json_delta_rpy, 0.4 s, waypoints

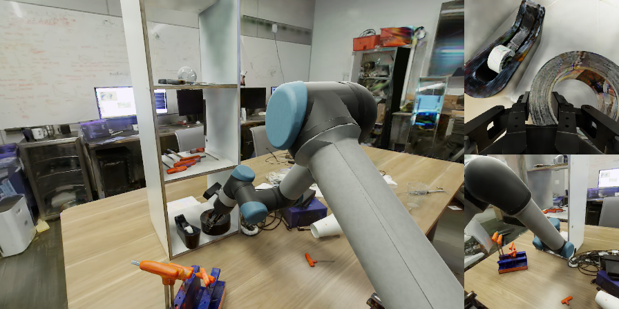R 781 28 74, 45 25 -86, 49 -87 0, 28. Camera 90 410 613, 78 -56 -30, -59 -81 -1

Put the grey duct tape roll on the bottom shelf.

{"arm": {"position": {"x": 0.5, "y": -0.3, "z": -15.1}, "rotation": {"roll": 0.1, "pitch": 0.0, "yaw": 0.0}, "grip": 0.00}}
